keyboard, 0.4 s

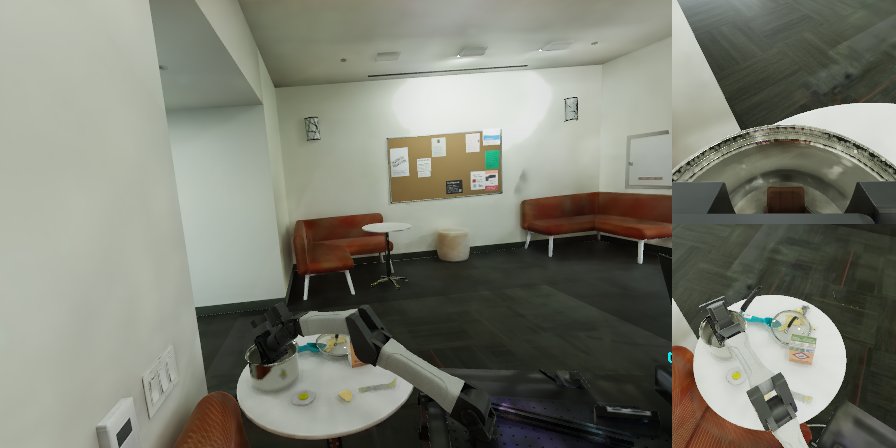R -291 608 1044, -66 60 45, 56 1 83, 29. Camera 646, -1 14 99, 100 9 0

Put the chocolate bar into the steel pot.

> f1 w1 x12
